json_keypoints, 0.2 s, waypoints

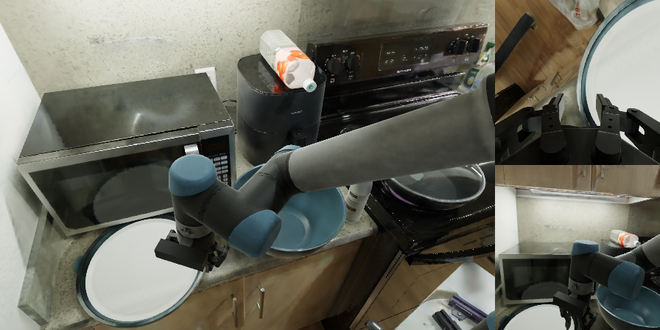R 472 313 77, 7 5 -100, 77 64 8, 40. Camera 124 418 683, 61 -42 -67, -57 -82 0
{"arm": {"points": [463.6, 306.9, 197.1, 448.7, 293.6, 75.0, 494.7, 331.9, 79.9]}}

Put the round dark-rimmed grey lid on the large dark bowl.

{"arm": {"points": [464.3, 307.9, 190.7, 449.3, 294.5, 68.7, 495.4, 332.9, 73.6]}}
